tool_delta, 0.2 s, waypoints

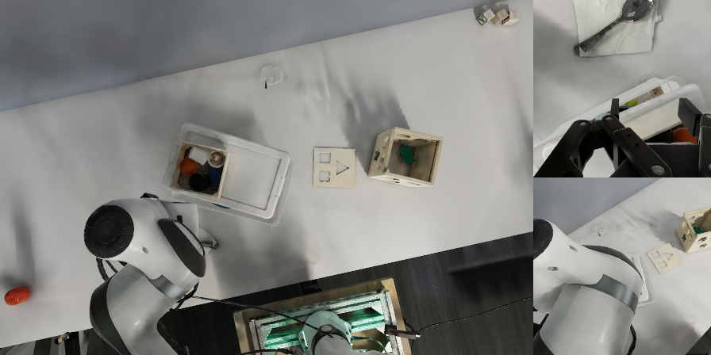R -232 728 -66, -5 100 -3, -75 -2 66, 64. Camera 963, -1 100 4, 100 1 0

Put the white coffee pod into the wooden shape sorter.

R460525498503493489501
